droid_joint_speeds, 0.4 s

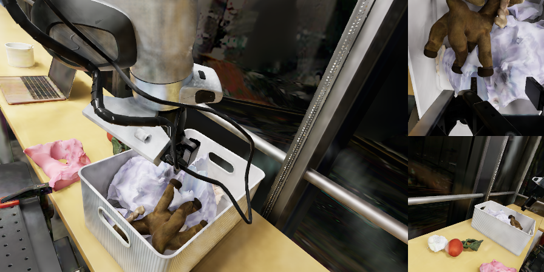R joints -3 1 -8 -139 26 151 -53, 537 -78 239, 28 17 -95, -36 93 6, 61. Camera 299 -412 538, 61 63 -48, 78 -59 22

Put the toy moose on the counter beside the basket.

[0.01, 0.01, -0.01, 0.01, 0.00, 0.00, 0.00, 0.30]
